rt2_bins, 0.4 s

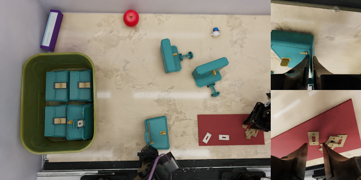R 246 -355 26, -4 0 -100, -50 -86 1, 33. L 152 116 65, 8 -9 -99, -7 99 -9, 3. Camera 307 199 870, 12 -4 -99, -1 -100 4

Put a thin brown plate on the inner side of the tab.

0 128 129 122 128 128 128 160 128 128 128 128 128 128 255
